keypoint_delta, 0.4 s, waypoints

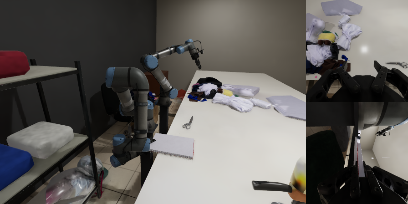R 4 656 949, 76 0 65, 0 -100 0, 17. L 507 245 1685, 45 88 -15, -34 1 -94, 88. Camera 665, 0 35 94, 100 0 0

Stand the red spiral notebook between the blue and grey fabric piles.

R539403482485517508495553506
